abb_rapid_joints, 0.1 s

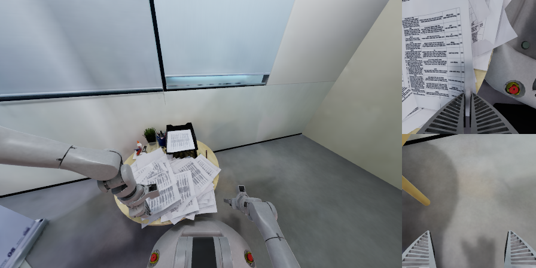R joints -67 1 1 -102 0 -55 0, 425 -227 -89, 49 0 -87, -2 -100 -1, 119. L joints -61 68 156 -132 -68 48 6, 285 281 77, 3 -5 -100, -90 -43 -1, 8. Base. Camera 47 24 756, 82 -2 -58, 0 -100 2
T_ROB_R: MoveAbsJ [-67.4,1.1,0.5,-101.6,-0.1,-55.0,-0.3], vmax, fine, tool0;
T_ROB_R: g_MoveTo 118.5;
T_ROB_L: MoveAbsJ [-61.1,68.0,155.8,-131.7,-68.1,48.0,5.7], vmax, fine, tool0;
T_ROB_L: g_MoveTo 8.1;
Set_base [0.0,0.0,0.0];

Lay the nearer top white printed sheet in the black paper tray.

T_ROB_L: MoveAbsJ [-63.3,69.3,156.7,-134.0,-68.7,49.8,6.3], vmax, fine, tool0;
T_ROB_L: g_MoveTo 5.0;
Set_base [-0.1,0.0,0.0];
